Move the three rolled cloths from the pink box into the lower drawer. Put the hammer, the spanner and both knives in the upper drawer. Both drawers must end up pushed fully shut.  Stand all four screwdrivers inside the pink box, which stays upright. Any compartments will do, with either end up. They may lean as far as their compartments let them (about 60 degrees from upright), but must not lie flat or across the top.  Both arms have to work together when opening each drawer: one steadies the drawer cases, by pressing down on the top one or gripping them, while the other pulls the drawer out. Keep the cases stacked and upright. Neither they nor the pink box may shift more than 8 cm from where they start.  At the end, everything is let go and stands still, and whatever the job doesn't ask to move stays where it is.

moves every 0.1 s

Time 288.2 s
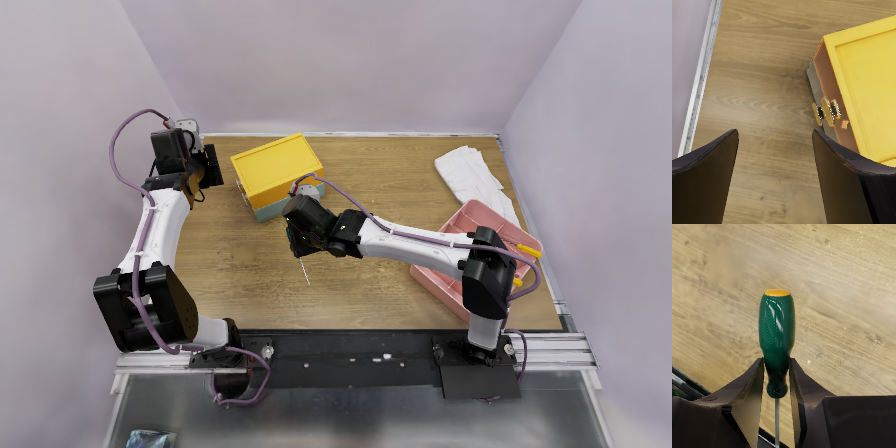C560 R474681338450572548585529544020 L414665382484558580598501519060

R533493507503496498490
R533493507503495498490
R541495507503495496490
R534497506503495497490
R534495506503495497490
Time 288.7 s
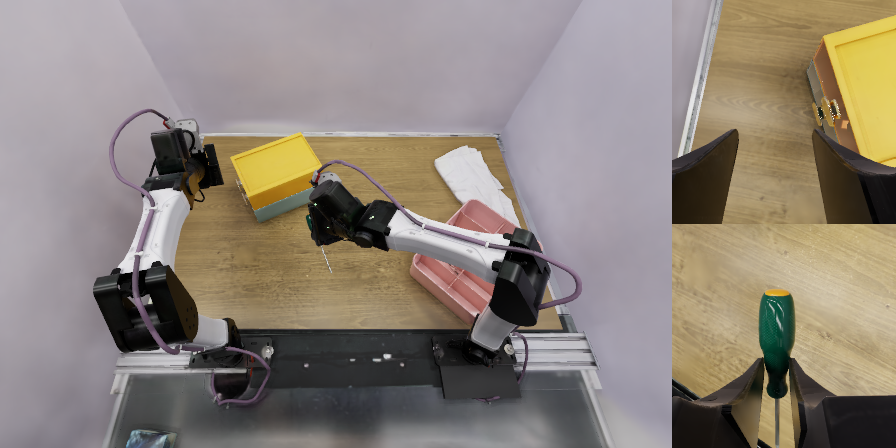C560 R489675344451570552585524547020 L414665382484558580598501519060

R536497504503494496490
R543498506503494495490
R535500504502496495490
R535498503502495496490
R535500502502494495490
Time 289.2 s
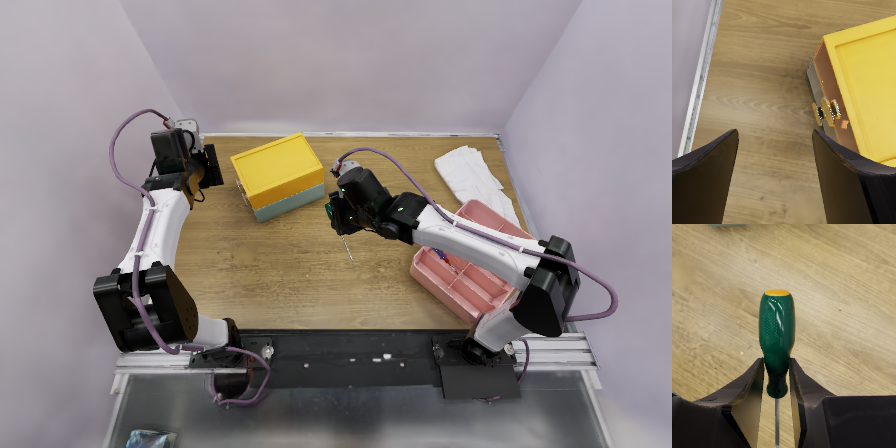C560 R501669349452568555584518550020 L414665382484558580598501519060

R542502503503494494490
R534503502502495495490
R534501502503495496490
R533501502502494496490
R540502504503494496490
